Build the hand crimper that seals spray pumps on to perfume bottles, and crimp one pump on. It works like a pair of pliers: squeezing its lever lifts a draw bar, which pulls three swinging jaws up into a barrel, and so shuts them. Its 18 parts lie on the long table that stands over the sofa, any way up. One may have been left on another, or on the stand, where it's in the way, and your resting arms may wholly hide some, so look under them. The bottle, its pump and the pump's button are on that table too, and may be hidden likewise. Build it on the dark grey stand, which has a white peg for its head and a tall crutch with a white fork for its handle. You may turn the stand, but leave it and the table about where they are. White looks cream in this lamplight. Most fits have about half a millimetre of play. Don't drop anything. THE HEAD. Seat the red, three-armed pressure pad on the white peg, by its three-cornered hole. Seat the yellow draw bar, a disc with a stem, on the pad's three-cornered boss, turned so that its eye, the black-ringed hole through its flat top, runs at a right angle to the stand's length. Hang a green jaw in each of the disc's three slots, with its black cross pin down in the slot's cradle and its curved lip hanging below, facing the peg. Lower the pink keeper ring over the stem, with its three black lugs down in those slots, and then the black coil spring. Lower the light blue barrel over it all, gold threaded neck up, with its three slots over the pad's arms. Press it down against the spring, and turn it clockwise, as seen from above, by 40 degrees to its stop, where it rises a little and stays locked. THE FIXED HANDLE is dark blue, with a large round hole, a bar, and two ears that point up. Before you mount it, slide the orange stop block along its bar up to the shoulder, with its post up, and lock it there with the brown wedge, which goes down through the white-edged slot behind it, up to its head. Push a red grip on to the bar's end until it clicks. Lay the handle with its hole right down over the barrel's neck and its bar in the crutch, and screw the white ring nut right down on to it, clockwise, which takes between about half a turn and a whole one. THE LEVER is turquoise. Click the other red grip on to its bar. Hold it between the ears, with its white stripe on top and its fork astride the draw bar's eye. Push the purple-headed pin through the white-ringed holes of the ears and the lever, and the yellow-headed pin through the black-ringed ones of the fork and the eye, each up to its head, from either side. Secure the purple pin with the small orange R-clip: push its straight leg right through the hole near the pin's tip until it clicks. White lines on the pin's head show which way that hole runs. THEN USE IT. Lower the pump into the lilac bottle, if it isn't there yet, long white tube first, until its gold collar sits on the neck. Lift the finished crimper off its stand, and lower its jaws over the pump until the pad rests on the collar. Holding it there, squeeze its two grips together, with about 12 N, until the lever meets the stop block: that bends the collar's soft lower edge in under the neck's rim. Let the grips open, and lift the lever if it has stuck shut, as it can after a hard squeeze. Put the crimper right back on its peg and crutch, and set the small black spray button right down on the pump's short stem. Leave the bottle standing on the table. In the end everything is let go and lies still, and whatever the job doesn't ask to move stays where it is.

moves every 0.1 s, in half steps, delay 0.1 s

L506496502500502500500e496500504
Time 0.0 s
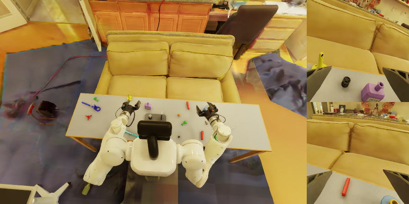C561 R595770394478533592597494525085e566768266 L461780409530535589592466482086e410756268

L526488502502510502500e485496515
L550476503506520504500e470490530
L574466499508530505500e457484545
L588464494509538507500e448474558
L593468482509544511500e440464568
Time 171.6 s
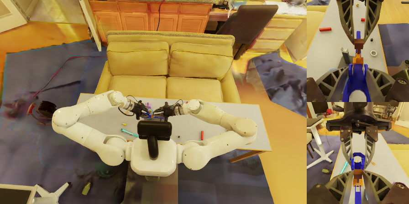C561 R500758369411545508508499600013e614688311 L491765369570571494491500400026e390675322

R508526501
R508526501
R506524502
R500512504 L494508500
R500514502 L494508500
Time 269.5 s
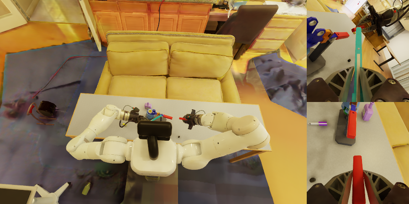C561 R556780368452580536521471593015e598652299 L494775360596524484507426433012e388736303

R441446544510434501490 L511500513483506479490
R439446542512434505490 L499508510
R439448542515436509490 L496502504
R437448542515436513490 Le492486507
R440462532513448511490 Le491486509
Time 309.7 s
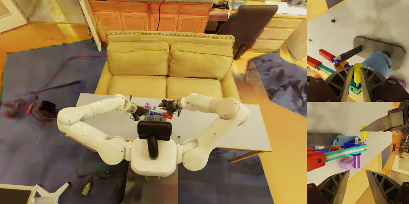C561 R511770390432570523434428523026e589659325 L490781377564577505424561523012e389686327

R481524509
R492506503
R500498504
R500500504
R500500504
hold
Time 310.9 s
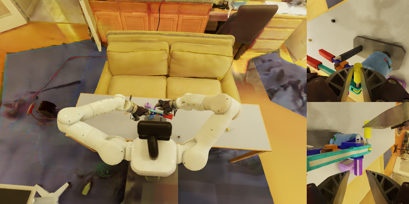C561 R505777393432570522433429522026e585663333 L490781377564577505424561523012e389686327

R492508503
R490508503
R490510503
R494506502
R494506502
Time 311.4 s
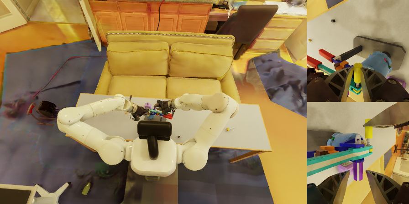C561 R503779393432570522433429522026e584665336 L490781377564577505424561523012e389686327

R492508503
R492510503
R496506502
hold
R500500500500500500473
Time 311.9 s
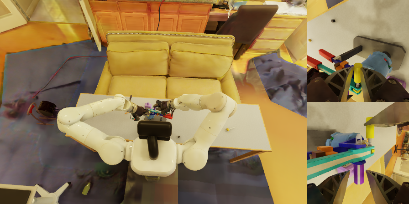C561 R502781394432570522433429522026e583666337 L490781377564577505424561523012e389686327

R500500500500500500473
R500500500500500500486
R500500500500500500486
R500500500500500500486
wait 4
R500500498 L500500504
R500500496 L502500506
L503500508
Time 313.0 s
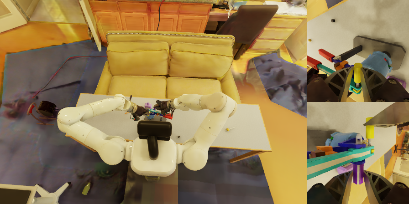C561 R502781394432570523433429522015e583666337 L490781377563577505424561523012e389686327

R498500496 L503498510
R498500496 L503498512
R500500496 L503498512
R500500496 L503498512
R498500496 L503498514
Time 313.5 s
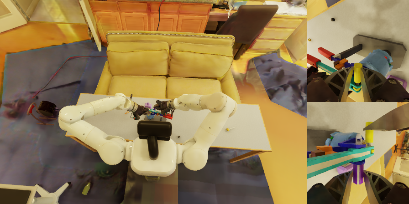C561 R502780394433570523433429522015e583666337 L491781379563577504424561523012e391685329

R498500496 L503498512
R500500500 L500500500500500500490
hold
hold
hold
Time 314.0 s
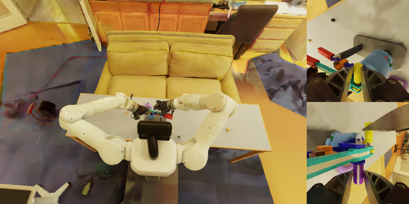C561 R502780394433570523433429522015e583666337 L491781379563577504424561523013e391685330

hold
L500498504
R500500498 L498498504
L499498508
R498500496 L501498510
L501498514
L501498516
L501498510
L501498508
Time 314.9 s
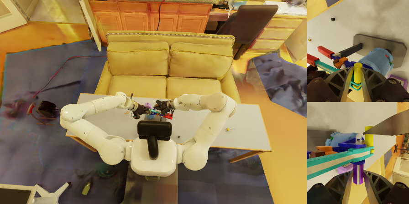C561 R502780394432570523433429522014e583666337 L492781380563577503424561523013e392684331

L501498508
L501498508
L501498508
L501498508
L499498508
L499498508
L498498506502498500514
L498498504502498500513
L500498502500500500509
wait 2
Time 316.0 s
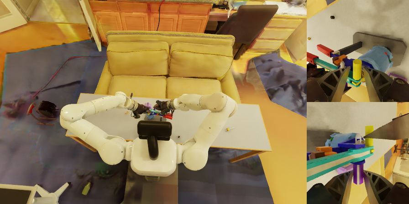C561 R502780394432570523434429522014e583666337 L491781381563577504424561523024e391684330

hold
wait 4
L478486501496492500520
L454470503490486503520
L445494514478468507511
L449524521469452510500
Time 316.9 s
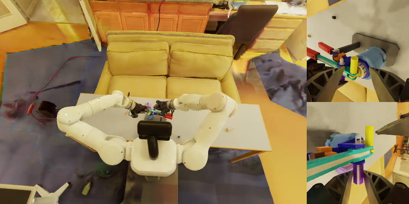C561 R502780394432570523434429522014e583666337 L485778382562579505421561507044e389684327

R502500502 L443540522467448510500
L443538524469448510500e498504500
L443538524469446510500
L445538522469444510500
L443540522469444510500
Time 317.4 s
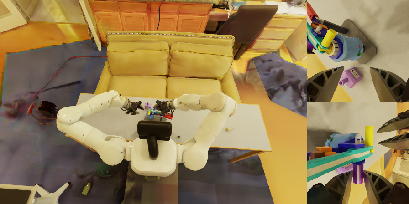C561 R502780394432570523434429522014e583666337 L473786387553585508426550455044e389684327

L443540520471444510500
L441540520473444510500
L443540520473444510500e498516506
L443540520475442510500e499520508
L449536521476440508500
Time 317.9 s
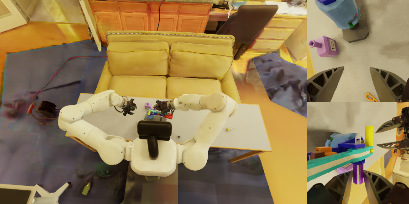C561 R502780393432570522434429522014e583666337 L459796392541591509459527413044e391685329

L447536520478442507500
L445538520478442507500
L445538520480440507500
L445538522482440507500
L449536519482442507500
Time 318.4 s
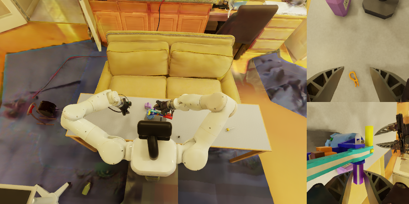C561 R502780394432570522434429522014e583666337 L446805398530595510512507401044e392688332

L449534519484446507500
L471518512492470505500e498520504
L488506503498494502500e496514496
hold
hold
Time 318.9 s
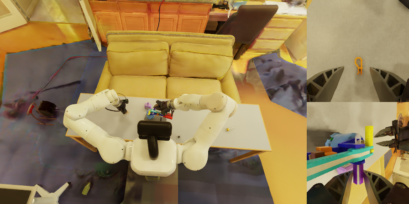C561 R502780394432570522434429522014e583666337 L438809401523597510540500408044e393692334

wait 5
L504516502500498500491
L506528504500498500491
L506530502500500500494
L504522502
L504518502
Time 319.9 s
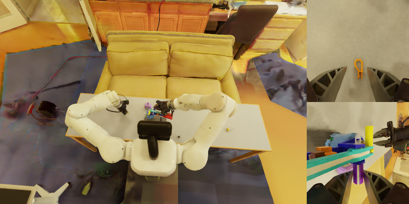C561 R502780394432570522434429522014e583666337 L439814401523597510541500409035e394694336

L506514504
L506514504
L504514502
L504514502
L504512502
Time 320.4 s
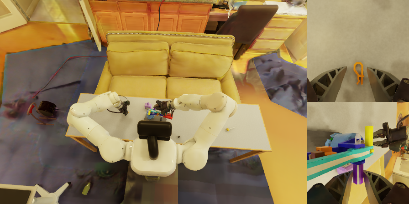C561 R502780394432570522434429522014e583666337 L440818401523597510541500409035e395695338

L502506502
hold
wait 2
L502502500
L502504500
L502504500
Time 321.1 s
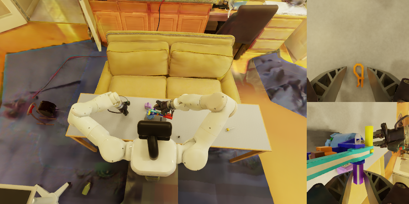C561 R502780394432570522434429522014e583666337 L440820402523597510541500409035e396696339

L500504502
L500504502
L500506500
hold
L500500500
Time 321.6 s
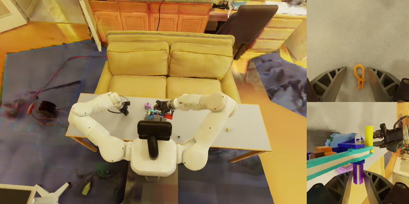C561 R502780394432570522434429522014e583666337 L441820402523597510541500409035e396696339

hold
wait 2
L500500500500500500465
L500500500500500500465
L500500500500500500481
L500500500500500500486
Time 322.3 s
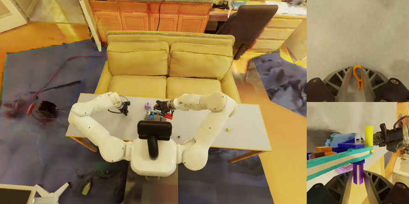C561 R502780394432570522434429522014e583666337 L441820402523597510541500409016e396696339

L500500500500500500486
L500500500500500500486
L500470500
L500438500
L512432493523500486490
L523442480544500475490
L533460454550500467490
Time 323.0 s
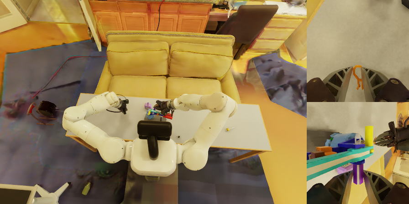C561 R502780394432570522434429522014e583666337 L440809401530592526542512410016e388696324

L545460455556504464490
L541464451556502464490
L543462451556500464490
L552462440556498466490
L560464434554498470490e500494498
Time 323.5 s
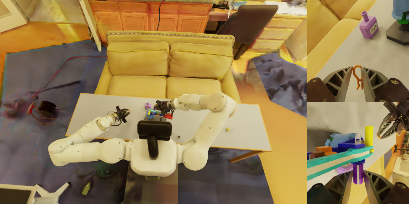C561 R502780394432570522434429522014e583666337 L449798393552556565548543424016e378707292

L543482449529500480490e498484532
L547490451519500489490
L543482459522498493490
L552486444520500495490
L551484449520498493490e527518608
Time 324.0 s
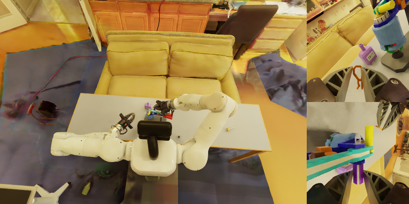C561 R502780394432570522434429522014e583666337 L461790383556525579557558441016e380706305

L586470432525500490490e541564598
L601456427533496490490
L616452442531496490490
L610454467530492492490e557618520
L604452495530490494490e545606487
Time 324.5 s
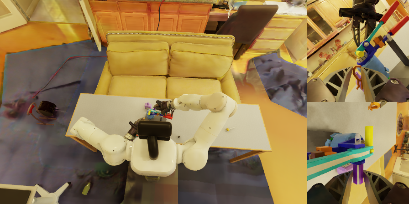C561 R502780394432570522434429522014e583666337 L484780368555499584562568461016e393724329

L593456516526488496490
L566464532518492497490
L542478535510496497490e517530489
L529488538e501518482
L521490543
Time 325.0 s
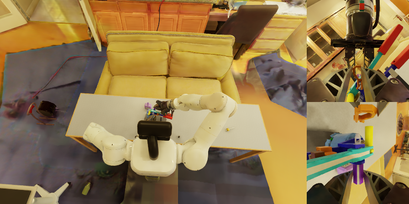C561 R502780394432570522434429522014e583666337 L503772373550483585565572476016e402742328

L510494527
L503494510e498502494
Le495502490
hold
hold
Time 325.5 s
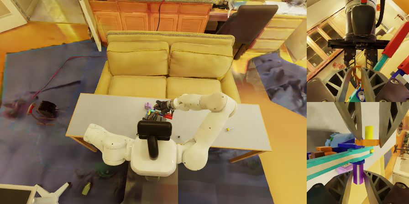C561 R502780394432570522434429522014e583666337 L505771377549483585566572477016e403743327

hold
L498502500500498502490
L498504500
L498504500498498502490
L496504500498498504490e486508467
Le486508469
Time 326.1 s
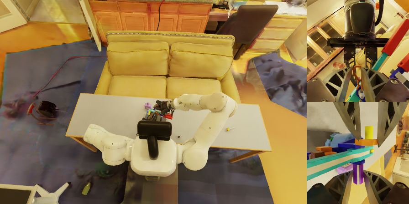C561 R502780394432570522434429522014e583666337 L505771377549484586564573477016e402743326

L494502502
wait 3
L498502500
L496504500
L494506502
L492508503e492506476
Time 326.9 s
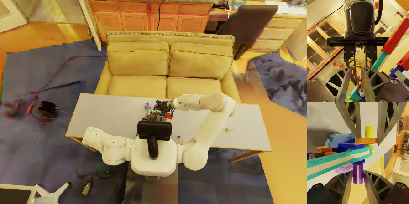C561 R502780394432570522434429522014e583666337 L504772377548485586564573477016e400744322

L492508503e490508471
L490508505
L490510505
L492510503
L490510503e495504480
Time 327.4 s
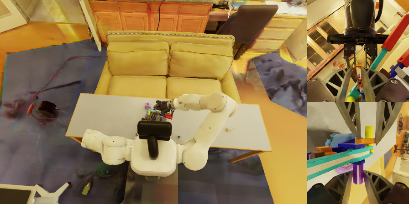C561 R502780394432570522434429522014e583666337 L503773378548485586564573477016e399745318

L492508503e495506478
L490510503
L490510503
L494506500
L496504500
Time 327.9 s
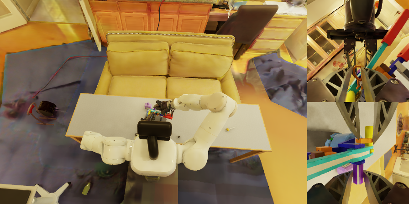C561 R502780394432570522434429522014e583666337 L501774378548485586564573477016e398745316

L498504500
L498504500
L496504500
L498504500
L500500500
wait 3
R500500500502500500514 L500500500500500500514
R500500500502500500512 L500500500500500500512
R500500500500502500509 L500500500500500500509
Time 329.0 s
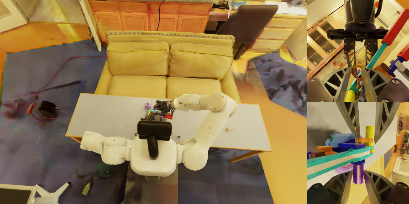C561 R502780394432570523433429522020e583665337 L501774378548485586564573477022e398745316

hold
hold
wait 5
R522476493 L486504473
R543456485 L470510448
R573448483499514486528 L447514459476506502500
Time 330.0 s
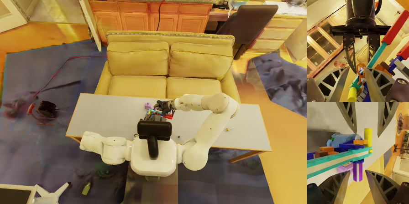C561 R506776392432570523434428522025e585661330 L498775373548484586564574478026e394738313

R595448478500524474528 L431508485454510503500e415384456
R606442473502530470516 L424490505446510502500e414342446
R616444470500534468500 L425484513442508502500
R622454468500532470500 L425476519444506504500
R626464470500532474500 L429474521444506504500
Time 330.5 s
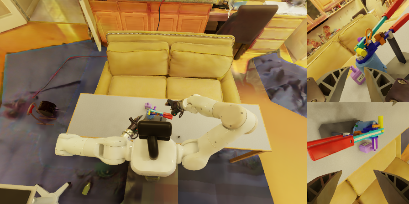C561 R532764386459583537426446540053e587647308 L479780372554527580558557441026e380710301

R630480469497530480500 L429474523446504504500
R632490469497526484500 L428472527446504506500
R634498467497524488500e512502433 L424476529447502512500
R634500467495524492500e512506439 L418476534449500513500
R632502467494524494500 L418480534451498513500
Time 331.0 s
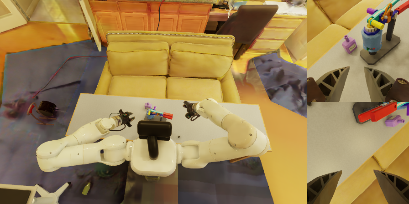C561 R568760377483590541432459561053e587642286 L456779375552573545554513417026e381685283

R636500471496524494500 L422482535455496513500
R638498469496522494500 L456484527476498508500
R638498469494522494500 L485486521
R638498471491524493500 L500496504
R640500469491524493500
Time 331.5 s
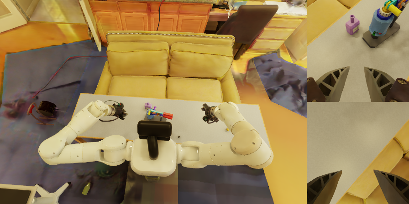C561 R602760369495592538443466575053e589644281 L447777379547583530555499416026e379689288

R636518467489522491500
R630538467487522491500
R610570471485522491500
R596594474485520489500
R580610475483516489500
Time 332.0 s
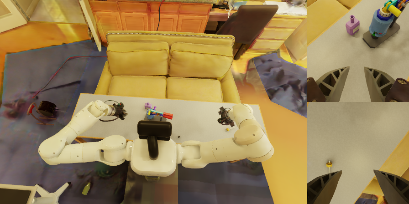C561 R631771363509595529456478587053e595648287 L447777379547583530555499416026e379690288

R575614479483516489500
R571614479483514489500
R571614479483514489500
R563598484485514489500
R553584488489512491500
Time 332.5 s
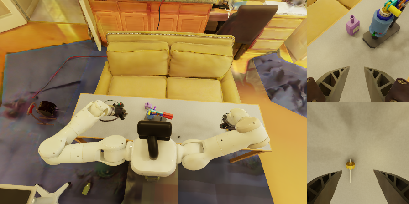C561 R651802357522597511469497595053e608666302 L447777379547583530555499416026e379690288

R530546496496506494500
R510514497
R504498504
R504498500
R504498498
